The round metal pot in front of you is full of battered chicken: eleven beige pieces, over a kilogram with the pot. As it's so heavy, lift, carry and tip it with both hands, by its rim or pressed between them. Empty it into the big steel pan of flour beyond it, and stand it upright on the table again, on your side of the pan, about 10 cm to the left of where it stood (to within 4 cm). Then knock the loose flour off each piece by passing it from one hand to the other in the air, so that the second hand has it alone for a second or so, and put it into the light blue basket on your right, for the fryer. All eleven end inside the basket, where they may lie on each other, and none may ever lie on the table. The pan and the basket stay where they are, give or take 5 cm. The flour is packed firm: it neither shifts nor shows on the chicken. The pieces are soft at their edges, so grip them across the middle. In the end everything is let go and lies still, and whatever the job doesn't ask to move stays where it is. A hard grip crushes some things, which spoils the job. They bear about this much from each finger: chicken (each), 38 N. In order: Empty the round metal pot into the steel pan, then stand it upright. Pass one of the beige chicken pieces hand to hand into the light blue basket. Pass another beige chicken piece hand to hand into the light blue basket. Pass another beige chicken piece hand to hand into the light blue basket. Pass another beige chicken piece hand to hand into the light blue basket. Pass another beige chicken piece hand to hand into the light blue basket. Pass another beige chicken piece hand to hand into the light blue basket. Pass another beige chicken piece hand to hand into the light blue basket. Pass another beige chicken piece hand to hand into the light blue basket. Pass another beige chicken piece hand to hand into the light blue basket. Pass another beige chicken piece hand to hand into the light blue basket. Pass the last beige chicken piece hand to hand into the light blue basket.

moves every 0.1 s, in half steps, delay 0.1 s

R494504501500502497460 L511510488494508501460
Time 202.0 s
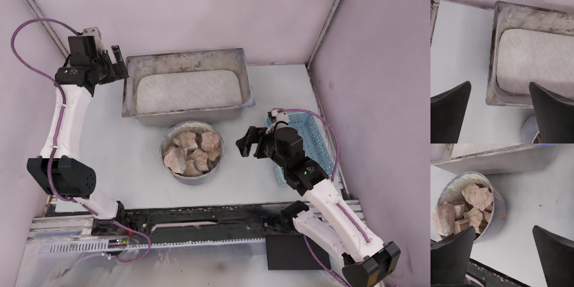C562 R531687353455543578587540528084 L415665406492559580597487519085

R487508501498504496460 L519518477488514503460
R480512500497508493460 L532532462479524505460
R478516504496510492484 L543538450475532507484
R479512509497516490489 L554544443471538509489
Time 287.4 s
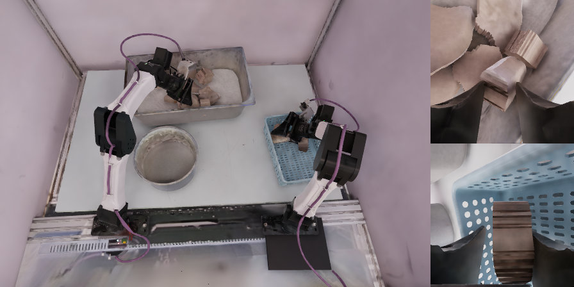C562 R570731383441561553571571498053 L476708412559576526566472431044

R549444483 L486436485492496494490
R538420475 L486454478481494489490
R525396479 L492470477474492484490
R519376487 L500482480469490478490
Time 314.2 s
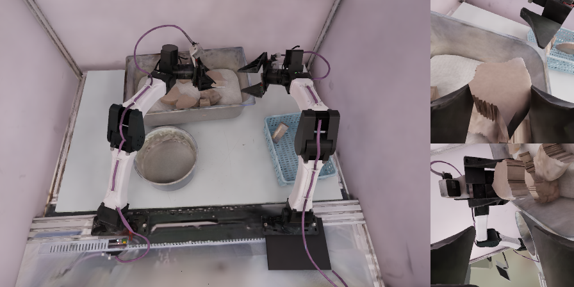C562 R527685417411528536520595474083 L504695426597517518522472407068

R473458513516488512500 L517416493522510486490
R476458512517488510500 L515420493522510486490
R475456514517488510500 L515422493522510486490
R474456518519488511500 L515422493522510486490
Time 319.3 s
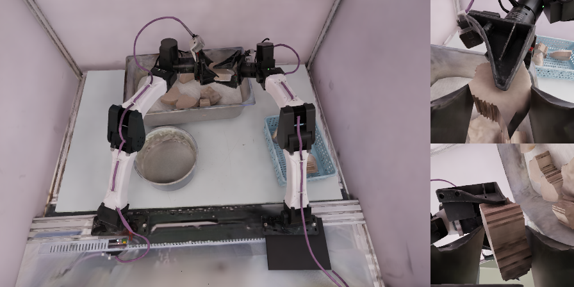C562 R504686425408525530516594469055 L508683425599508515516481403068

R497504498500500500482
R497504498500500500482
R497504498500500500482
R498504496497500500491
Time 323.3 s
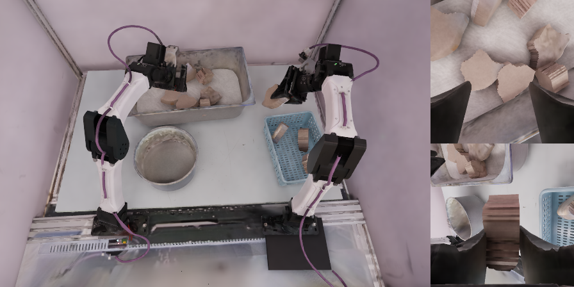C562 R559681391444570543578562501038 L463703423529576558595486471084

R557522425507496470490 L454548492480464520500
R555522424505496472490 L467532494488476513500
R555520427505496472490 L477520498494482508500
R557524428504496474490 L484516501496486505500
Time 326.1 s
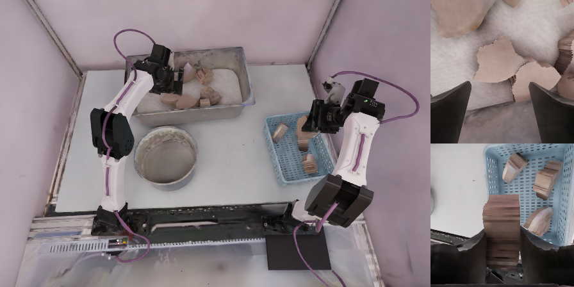C562 R583685363469580551595531510038 L457710422510584553599494489084

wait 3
R492516504499506509490 L497500500502510501494
R485532507497512518490 L494502498502522501494
R477550511497520528490 L491504499503538502500
R471552523500528534490 L488506496503550502500
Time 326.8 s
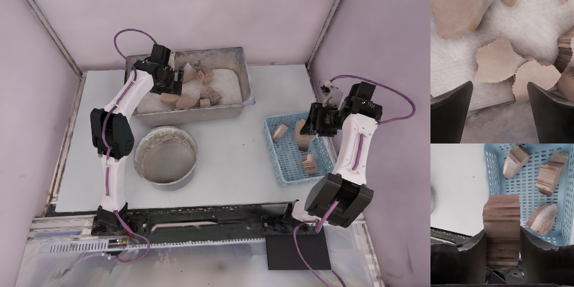C562 R581690362467581548594535507038 L457710422513584552599495484079

R469550532505532538490 L480506498505556504500
R469546539508536540490 L476500500506558505500
R468544544510536541490 L478496499508560503500
R467542545510536541490 L484496498508562503500
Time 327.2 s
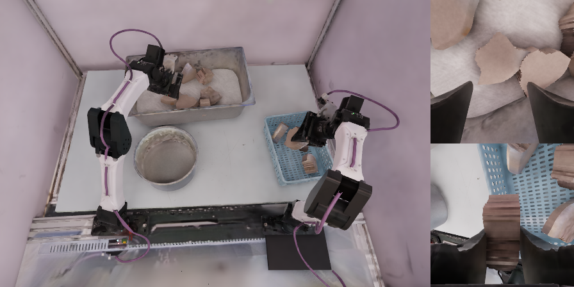C562 R576704361460578548585551489038 L455712421524585547591497459079

R469540547510534541490 L486498495506564502500
R471540548511534540490 L483500493503564502500
R480542545512526531490 L486502495503558502500
R487546542512520524490 L487512493502552501500
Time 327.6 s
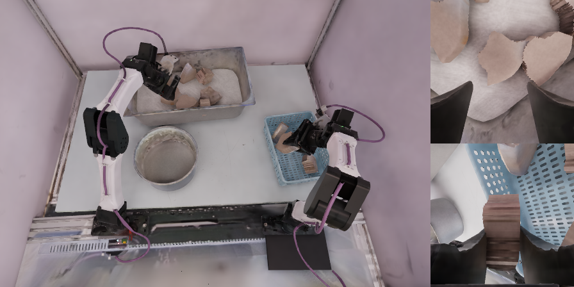C562 R572714362456573552574562475038 L453710422534583543578500438079

R492548541514512515490 L497530490497538500500
R496556536513506512490 L505536494494526498500
R498556533511502508490 L516548504494516498500
R498552530513500507490 L522556514495508496500
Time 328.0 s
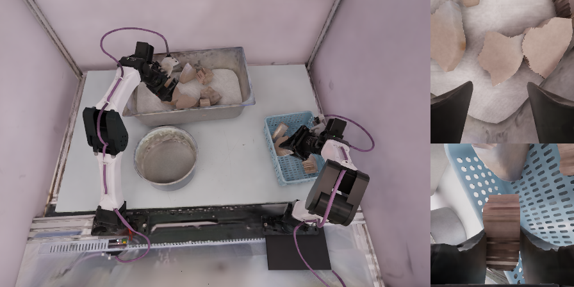C562 R571724363456570556568567470038 L452711422540583538567502426079

R501532530514500505490 L529566518495506496500
R499514529515500503490 L536568526498504496500
R499508522512500501490 L536560529
R500508517507500500490 L539550528504504495500
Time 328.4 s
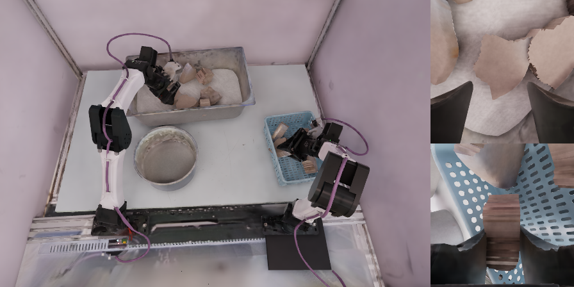C562 R571729365454567558567569472038 L453721424540585534566500425079

R501508513 L531530522504502495500
R501508513 L522514518504500495500
R501508513 L515506513504498495500
R502506511 L513504509504498495500
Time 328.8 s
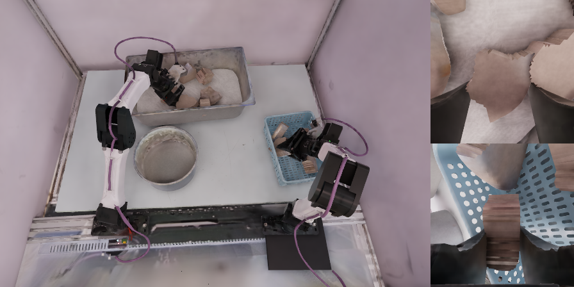C562 R571729366454566559567570474038 L456725426541585534564500423079

R503508510500500500519 L511506505501498496491
R503506507500500497519 L510508503501498496491
R502506504498500499516 L509510501498498496482
L510510500498500496482
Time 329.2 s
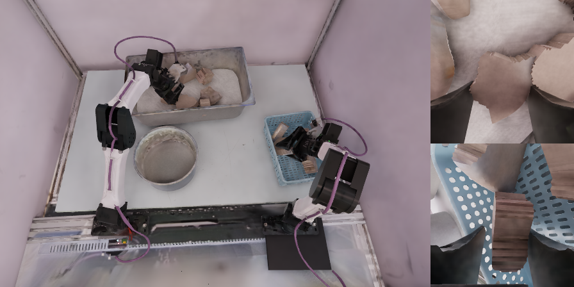C562 R571730367454566559567570473055 L457725427541584536565501424069

R497492500 L507510497497500498482
R497494500 L505510496497500498482
R497494500 L505510496498502499482
R497494500 L505510496498502499491
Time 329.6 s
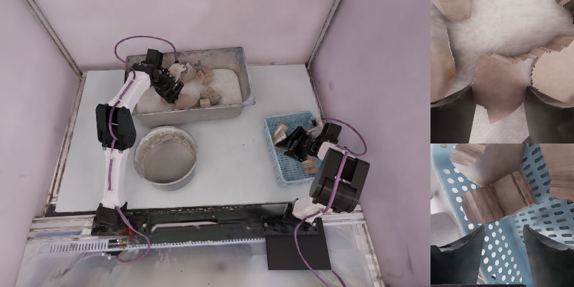C562 R571731367454566559567569474056 L457725427541584536565501424060

R498494499 L504510495498502499491
R508492496 L500496493498502499491
R517490493 L497482490
R534478480 L493452485
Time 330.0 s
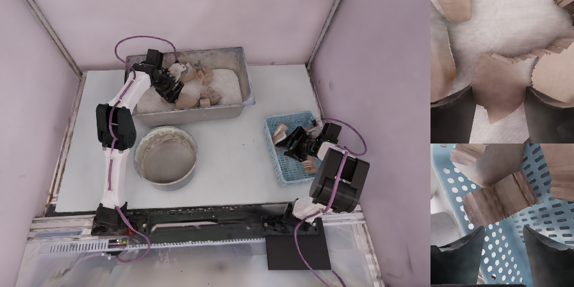C562 R571731367454567559567569473056 L458725428542583537565501424060

R550464472 L488424482
R543466474 L487420483
R531446471 L494416491503502500490
R515428466502494501500 L498428489504504498490
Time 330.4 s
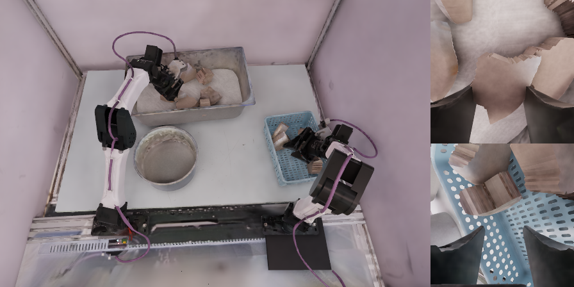C562 R578728364456567560566569472056 L458719427542583536565500424060

R509422470503494502500 L499442484
R506410477 L507452487506508499490
R496410482499496504500 L514452491510508497490
R489406485497496508500 L521448495514510498490
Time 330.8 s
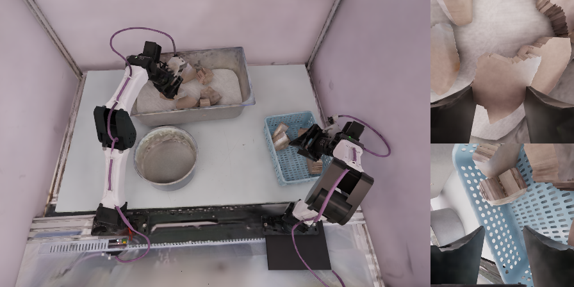C562 R581717362457566561568568474056 L458715425543583535564498423060

R478410499499492509528 L528442498518514496490
R467418511502488511528 L533432502524514495490
R451436524504484515520 L537426500526516492490
R439450533504480518500 L540418499529518491490
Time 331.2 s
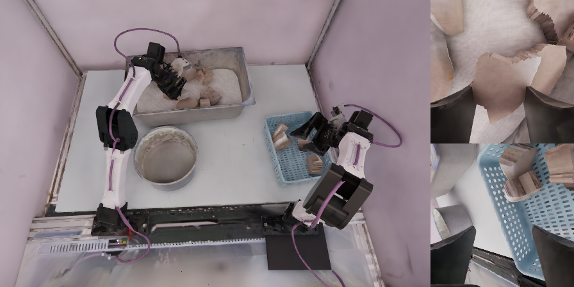C562 R580704364455565561569569478083 L463716425546582534561499421060

R439460540503482520500 L542410500530518492490
R444464546503482520500 L544406504531518491490
R447462550506484519500 L541404508534516490490
R449458557510482517500 L539404508534516490490
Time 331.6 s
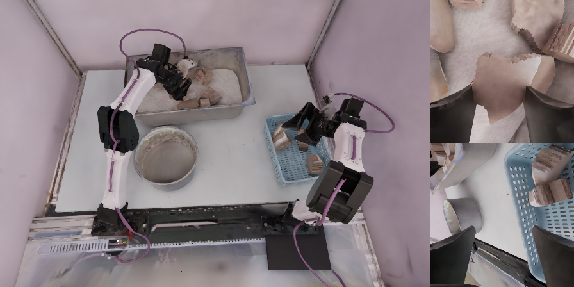C562 R571699370444561557567573487083 L470714424551579535555501417060

R448458561513482517500 L536400509534516490490
R450458565513482517500 L536396511537516490490
R450460565513482517500 L537396510537516490490
R450460563513482517500 L539398508537516490490
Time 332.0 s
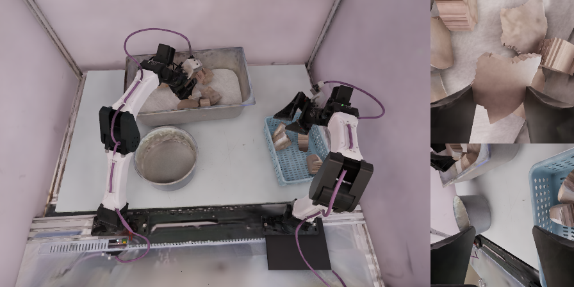C562 R563694378435555553563577496083 L476711424556574536550505414060

R449460564516482516500 L539396508535516489490
R448460561516480516500 L539396508535516489490
R449460564516480516500 L537396507535516489490
R449460564516480516500 L537396507535516489490
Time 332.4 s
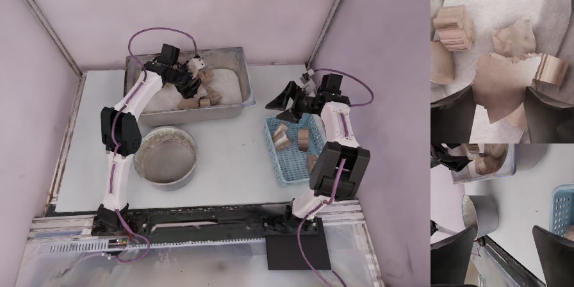C562 R555690387428549549559581506083 L483708424561570538545509411060

R449462564516480516500 L538394505538516488490
R447464563513480517500 L538392505538516488490
R447466563513478517500 L538392505538516488490
R447468560513478517500 L540388506538516488490
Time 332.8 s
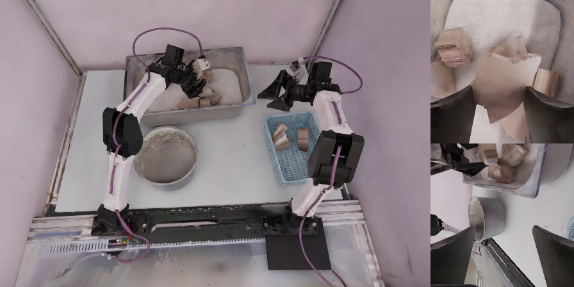C562 R546686397420541543552583518083 L490705424566564538538514409060

R447470560513478517500 L539388508537516487490
R446470557513478517500 L537388507538516485490
R445470559516478516500 L539386508539516486490
R446472557516478516500 L539384511541516485490
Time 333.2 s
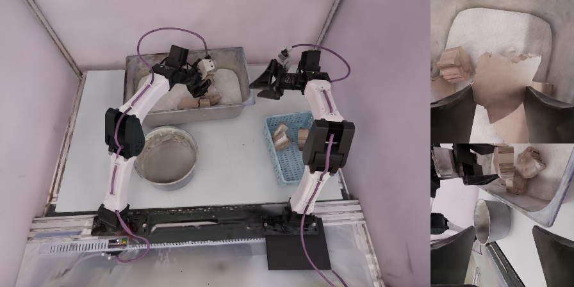C562 R538683405414535537546585526083 L495703424571560537534518408060

R447474556513478517500 L540384509539516486490
R453476552511478515500 L539386508538514485490
R464480540508482513500 L527390510537512487490
R469486529506484512500 L523394512534510487490
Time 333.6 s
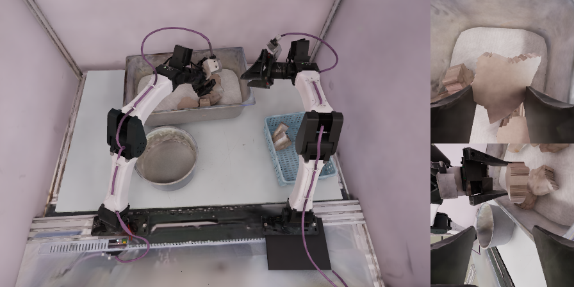C562 R530680415408527530537585538083 L502699423576554537528524407060

R475488521503486510500 L518400513533508489490
R476490520503488510500 L516402512531506491490
R478492516501490508500 L516406512530506489490
R482498512497490508500 L515408511529506491490
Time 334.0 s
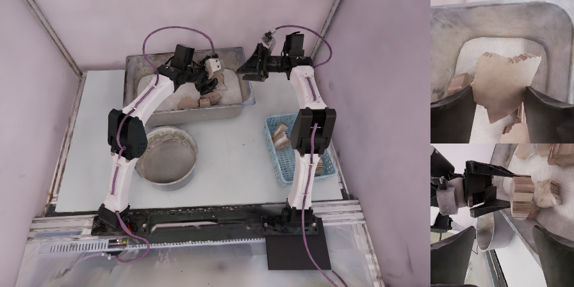C562 R526678419406523526533584543083 L504697423578551537526527407060

R489498509498492506500 L509410511527506490490
R490498510498492506500 L508412513526504492490
R491502506496492505500 L508418513526504492490
R487500508496492505500 L508420513526504492490
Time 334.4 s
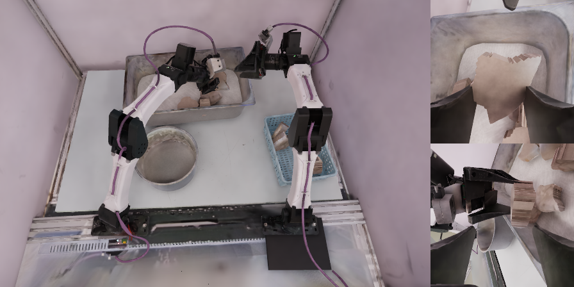C562 R524678421405521524530584545083 L506694423579549536525529407060

R485502507496492505500 L509424511525504493490
R490506500495494504500 L506428512524504495490
R495506496495496504500 L503430512522502494490
R500504497495496504500 L502434511521502495490
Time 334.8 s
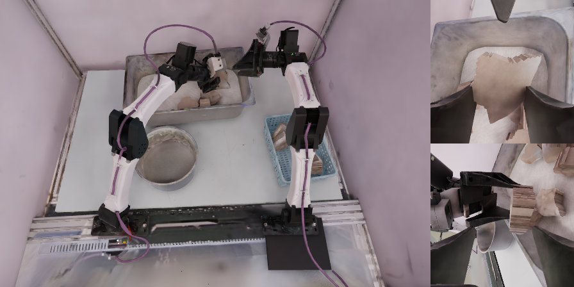C562 R523677422405520522528584546083 L507692423580547537524531408059

R500504497495498504500 L499442512518502496490
R501504498495498504500 L497442510518502496490
R501506498 L499446509516500494490
R500506500 L496464505512500497490
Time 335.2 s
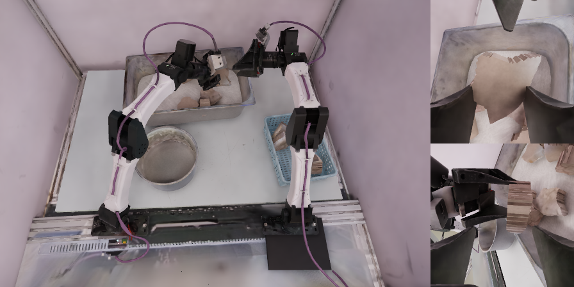C562 R522677422404519521527585545083 L508688425581544538523535409059

R502508501 L496474502507500497490
R503508502 L494478501
R502508504 L496480499
R502508504 L497480498
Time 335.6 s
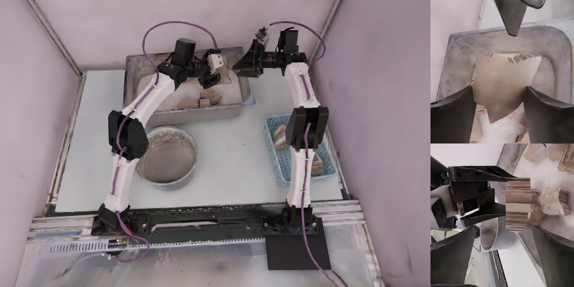C562 R522677422404519520526586545083 L508687425581543539523537410059

R502506501 L498482496
R502502501 L498482496
L498484496
R502494501 L500490497
